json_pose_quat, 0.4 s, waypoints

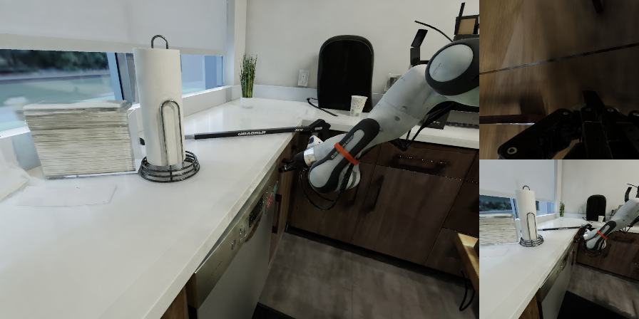R 685 -413 -130, 74 -30 -60, 37 93 0, 0. Camera 416 469 309, 44 -80 -40, -87 -49 3
{"arm": {"position": [0.685, -0.413, -0.130], "rotation": [0.437, 0.169, 0.879, -0.087], "gripper": 0.000}}

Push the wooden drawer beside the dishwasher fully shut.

{"arm": {"position": [0.707, -0.404, -0.134], "rotation": [0.428, 0.167, 0.884, -0.083]}}
